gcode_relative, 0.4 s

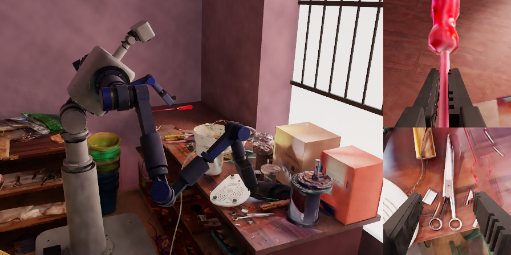R 455 -573 121, 31 -8 -95, -25 -97 0, 38. L 568 632 111, 61 -6 -79, -9 -100 0, 6. Camera -243 -1652 849, 36 87 -34, 93 -38 0

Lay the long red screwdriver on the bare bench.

T1 G91 G1 X-1.0 Y-1.9 Z-1.0 A0.0 B0.3 C-0.6 S36.5
T2 G91 G1 X13.2 Y28.6 Z-60.3 A0.0 B-0.2 C4.2 S0.0
